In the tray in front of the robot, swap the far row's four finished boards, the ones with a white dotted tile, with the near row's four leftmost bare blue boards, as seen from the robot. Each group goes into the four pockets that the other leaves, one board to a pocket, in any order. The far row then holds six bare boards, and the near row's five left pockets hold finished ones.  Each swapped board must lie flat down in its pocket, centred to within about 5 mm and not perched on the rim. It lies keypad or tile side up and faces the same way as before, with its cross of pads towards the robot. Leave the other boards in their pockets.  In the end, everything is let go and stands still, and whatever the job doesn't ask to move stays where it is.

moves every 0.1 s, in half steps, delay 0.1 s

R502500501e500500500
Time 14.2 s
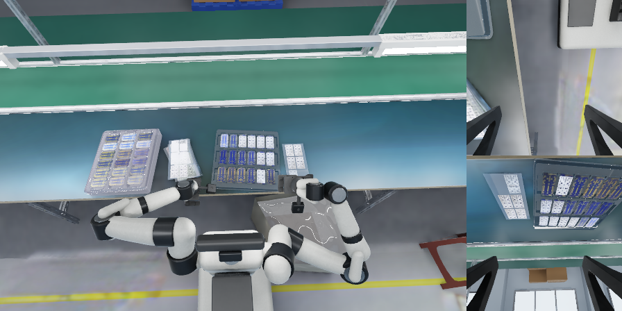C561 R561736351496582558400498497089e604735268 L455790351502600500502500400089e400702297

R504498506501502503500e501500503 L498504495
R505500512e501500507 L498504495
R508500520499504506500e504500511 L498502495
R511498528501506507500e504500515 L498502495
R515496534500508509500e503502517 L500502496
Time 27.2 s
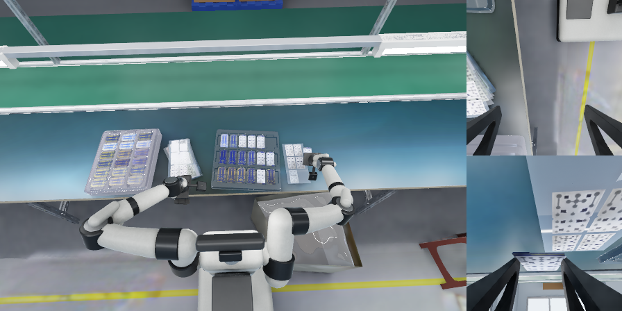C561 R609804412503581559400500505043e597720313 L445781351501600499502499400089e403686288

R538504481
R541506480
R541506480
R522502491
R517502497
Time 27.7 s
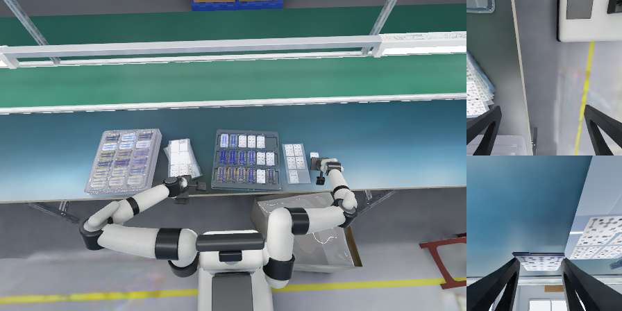C561 R615806408502582558400500504043e599720311 L445781351501600499502499400089e403686288

R516502499
R518504495
R511504496
R507502499
R505504503
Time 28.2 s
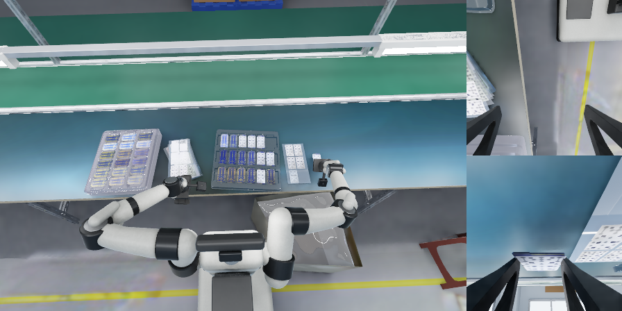C561 R618807406503582558400500504043e599721311 L445781351501600499502499400089e403686288

R502506505
R502508505
R498510504
R498506504
hold
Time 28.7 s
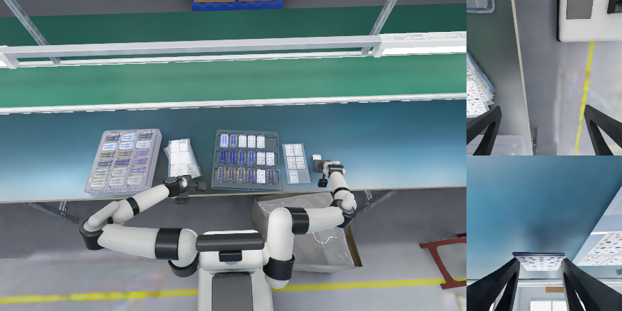C561 R619809406503582558400500504043e598722312 L445781351501600499502499400089e403686288

R500496504
R502496505
R502496505
hold
hold
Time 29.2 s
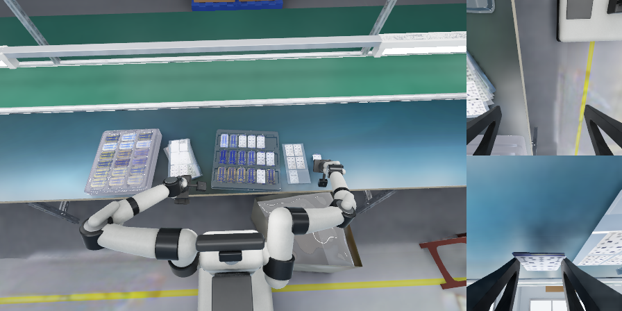C561 R619809407503581558400500505043e598723312 L445781351501600499502499400089e403686288

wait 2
R501512498
R501526498
R499532497
R495530497
R496516500
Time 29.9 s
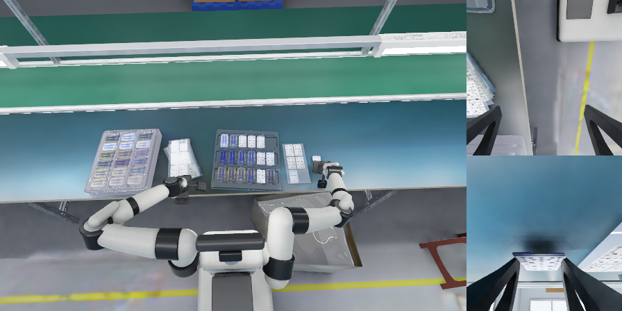C561 R619814407503581558400500504043e597726313 L445781351501600499502499400089e403686288

R499508502
R502502501498500499514
R500502500498500499510
R498500499499500502506
hold
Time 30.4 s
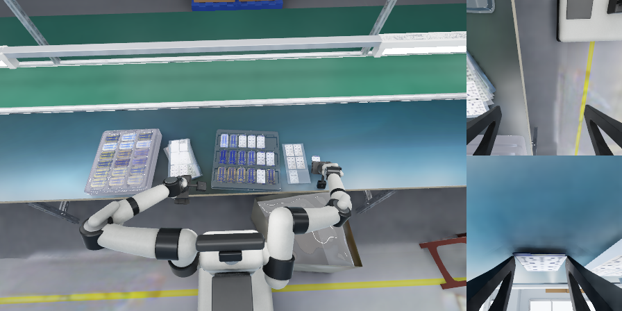C561 R619815407503581559400500504053e596727313 L445781351501600499502499400089e403686288

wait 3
R501500498
R501486498
R501476498
R487448494
R472426493
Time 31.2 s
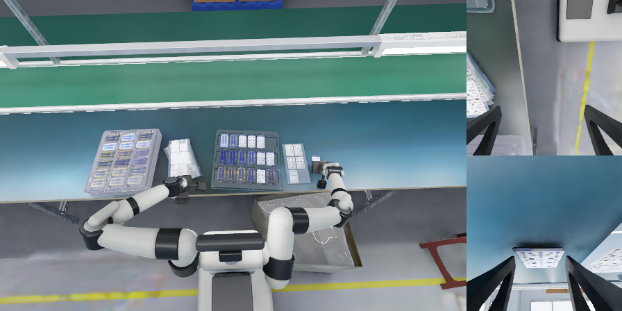C561 R617811406501582558400498505053e598724312 L445781351501600499502499400089e403686288

R455440492
R449466486
R454490484
R449504482
R444498486
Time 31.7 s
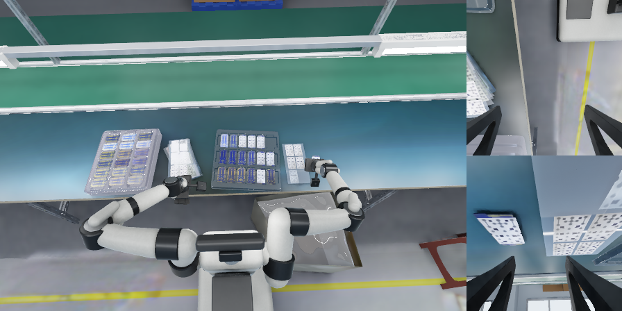C561 R605803404501582558400499504053e601714306 L445781351501600499502499400089e403686288

R431500482
R449494491
R453494492
R448496488
R428498483
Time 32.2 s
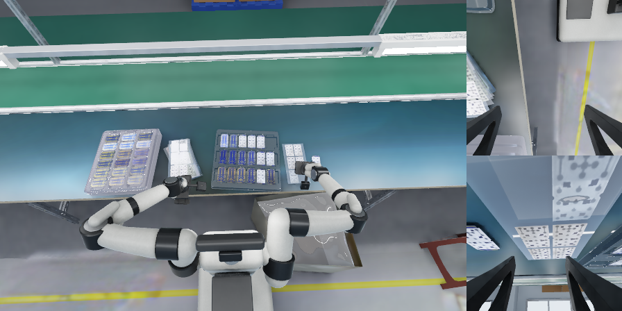C561 R591803400502582557400499505053e602711304 L445781350501600499502499400089e403686288

R444498488
R449496491e504504493
R442496487e503506495
R425500481
R447504485
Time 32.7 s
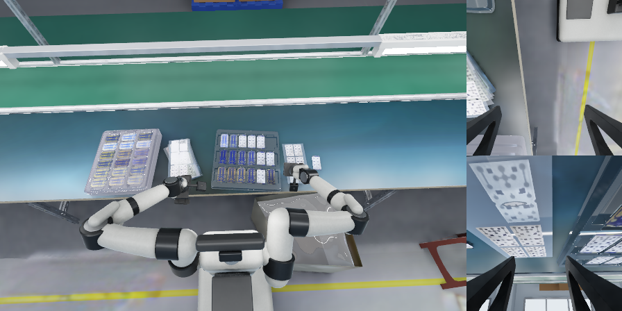C561 R575801397502581559400500504053e602711303 L445781350501600499502499400089e403686288

R447506485
R437500487
R417502479
R438500485
R446500487499502502500
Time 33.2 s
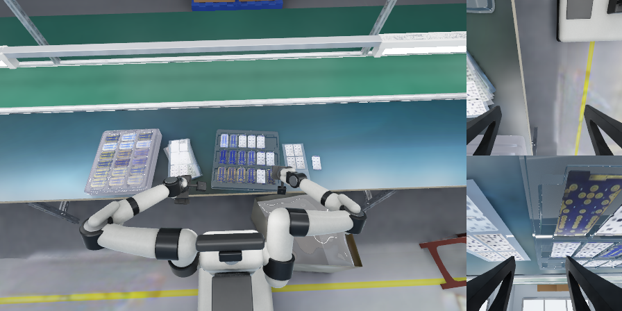C561 R560803393501581558400499504053e602714305 L445781350501600499502499400089e403686288

R438500485
R418502480
R435500486
R444500486
R437500483
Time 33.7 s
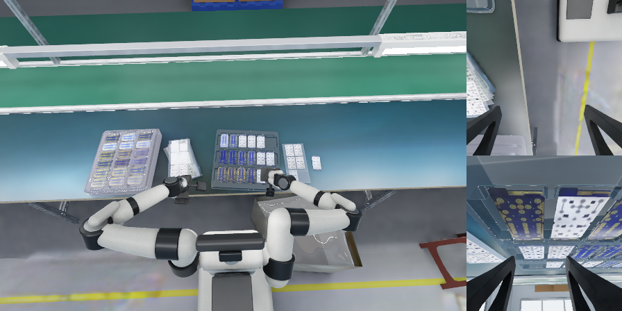C561 R547802391503581558400500505053e600717307 L445781350501600499502499400089e403686288

R417500479
R436498485500500504500
R452504485
R460508487
R452508485
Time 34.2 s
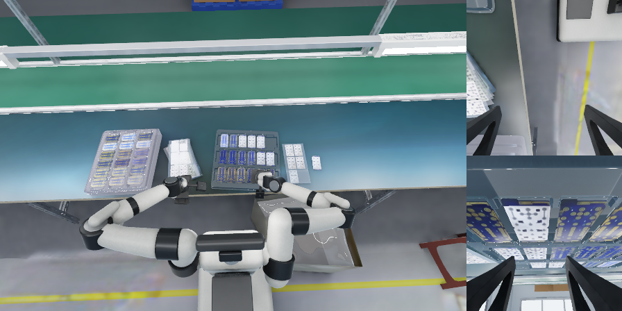C561 R533803388502582558400499506053e597722310 L445781350501600499502499400089e403686288

R458506486
R476504490
R482506491
R484506492
R482508491
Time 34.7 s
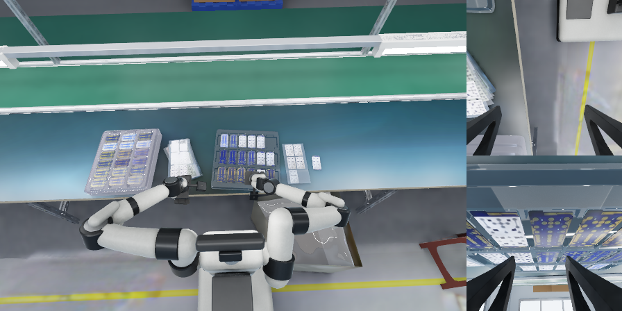C561 R527804387501582558400498505053e595726312 L445781350501600499502499400089e403686288

R484510492
R492506494
R495508496
R502512496
R502516496
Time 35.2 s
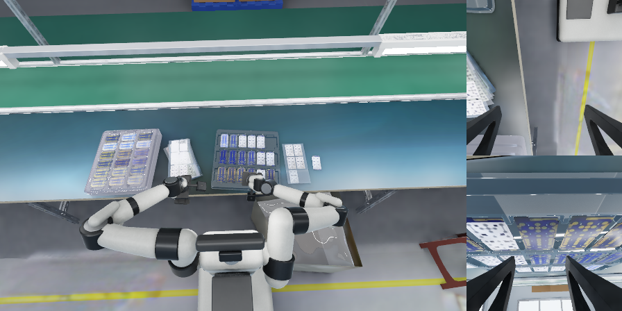C561 R524805386501581558400498505053e594728313 L445781350501600499502499400089e403686288

R502516496
R500510496
R498504495
R500502496
R498502495
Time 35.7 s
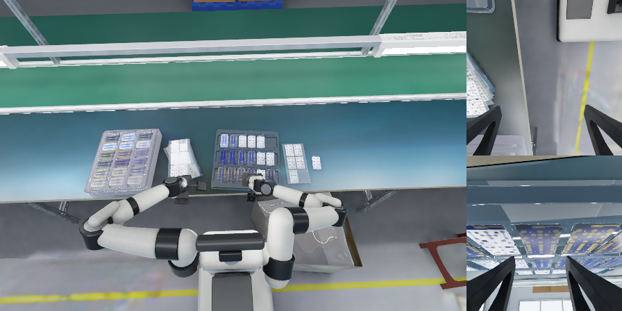C561 R525806386501582558400498505053e594729313 L445781350501600499502499400089e403686288

R499502497
hold
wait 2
R499512497501500498500
R501518498
R502524496499500497500
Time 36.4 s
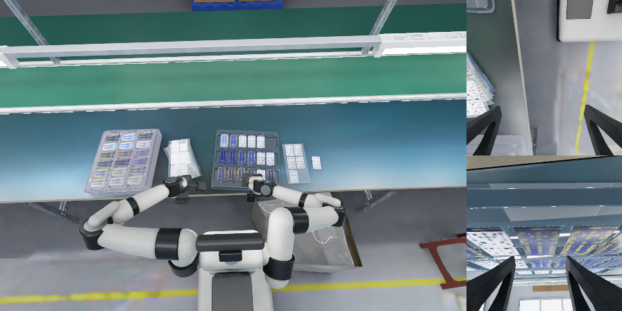C561 R524808386501581558400498505053e594730313 L445781350501600499502499400089e403686288

R504516502
R499512502
R500512500
R503514499
R503512499
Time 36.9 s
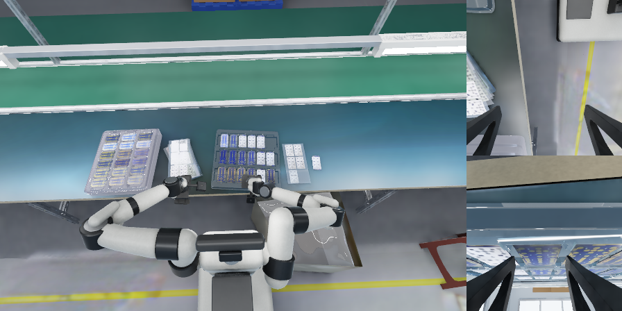C561 R525812385503581558400500505053e593732313 L445781350501600499502499400089e403686288

R502510501499500497500
R499508502
R499506502
hold
R503502499
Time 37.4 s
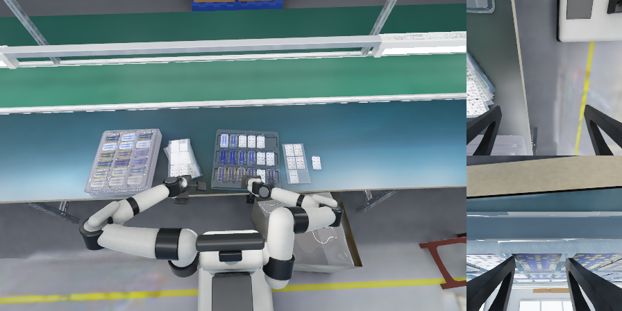C561 R524813386503581558400500505053e592733314 L445781350501600499502499400089e403686288

hold
hold
R503502499500500500486
R503502499500500500486
R503502499500500500492
hold
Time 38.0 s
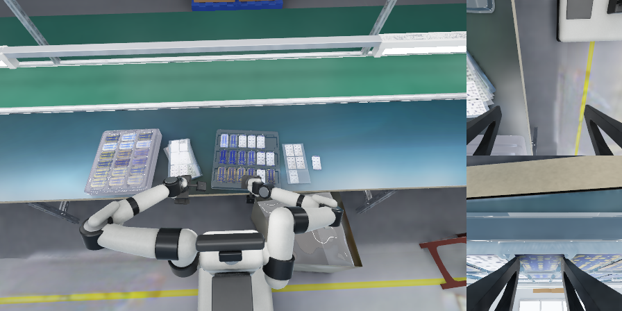C561 R524813386503581558400500505043e593733313 L445781350501600499502499400089e403686288

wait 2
R503500499500500500506
R504498500
R504488500
R502480501
R502470501
R497464501
R505460518
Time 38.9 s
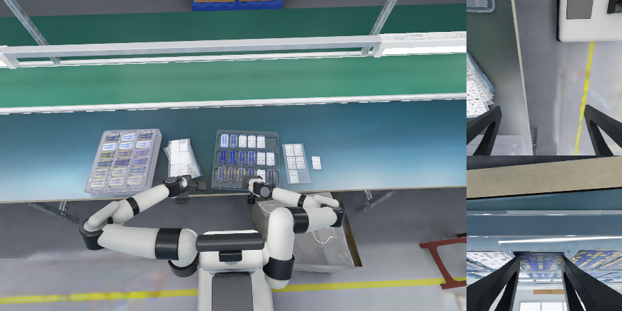C561 R525810385503582557400500506043e593731313 L445781350501600499502499400089e403686288

R514464531
R526470552
R533474569
R525484554
R513488551
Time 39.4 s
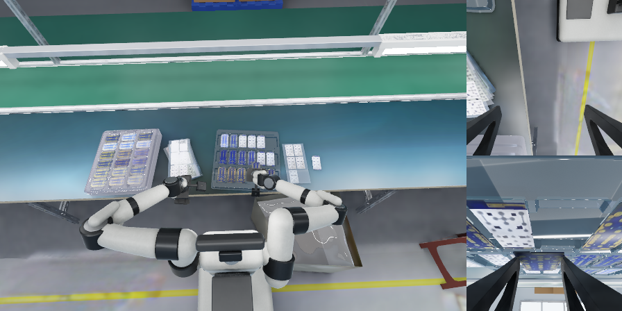C561 R533806395506582557400502507043e593727315 L445781350501600499502499400089e403686288

R516492559
R524488561
R522486560
R519490562
R518488560
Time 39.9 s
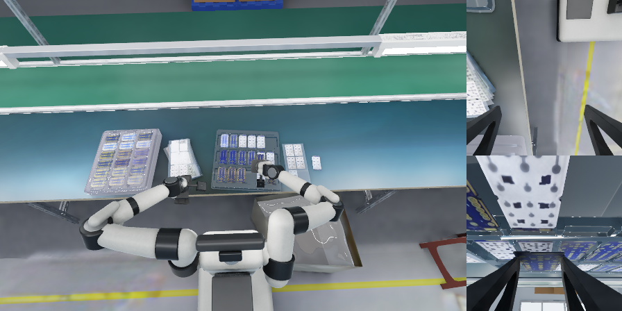C561 R539806408504582556400501506043e590728319 L445781350501600499502499400089e403686288

R518486560
R519488565
R519488561
R517486562
R517488566
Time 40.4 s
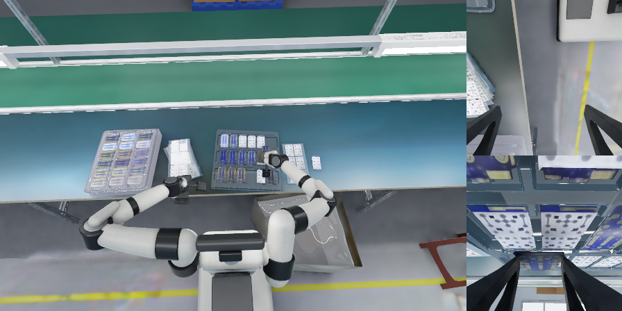C561 R547807421504582556400501506043e585729325 L445781350501600499502499400089e403686288

R518486560
R511488554
R506494547
R504494542
R500492536
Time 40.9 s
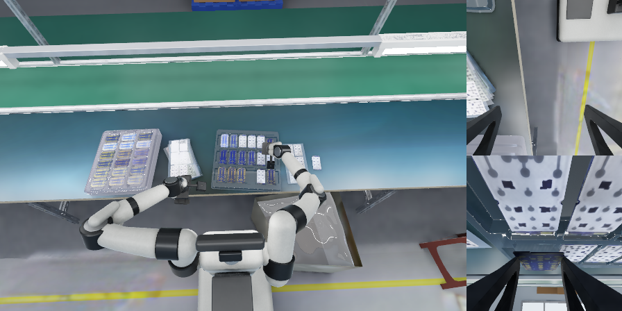C561 R554807433505582557400502506043e577730331 L445781350501600499502499400089e403686288

R495488524
R493492519
R495496520
R499496520
R494494517
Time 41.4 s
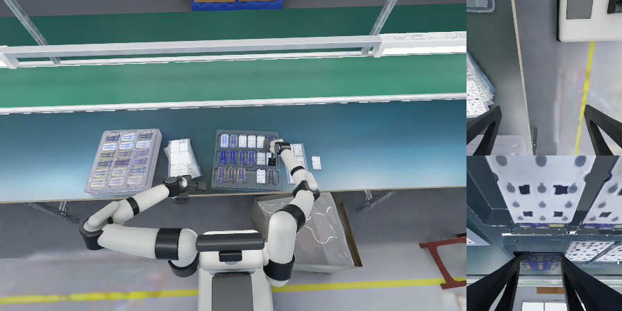C561 R555808437505582557400502506043e572731334 L445781350501600499502499400089e403686288

R491490514
R491494509
R492498507
R495502506
R492502507
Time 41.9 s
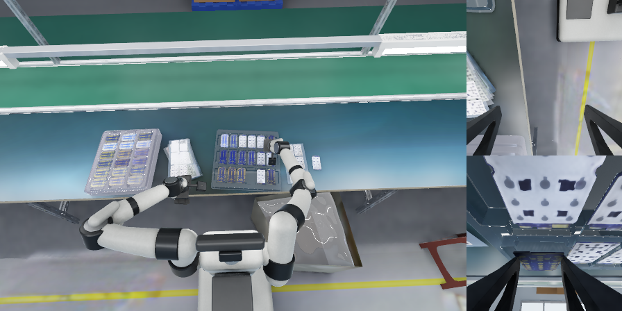C561 R556809439504582557400502505043e570731336 L445781350501600499502499400089e403686288

R490496506
R491490509
R492490507
R492490507
R494490508
R496492507
R496494505
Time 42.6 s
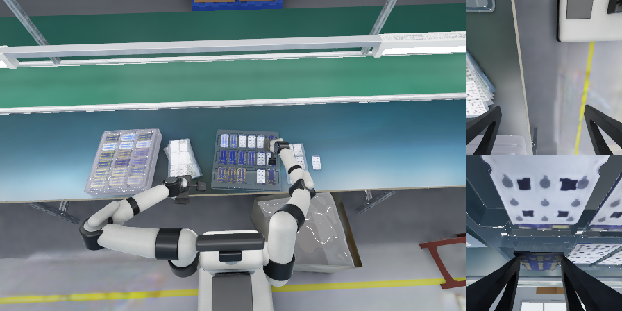C561 R555809439504582557400501505043e569731336 L445781350501600499502499400089e403686288

R494496504
hold
hold
hold
hold
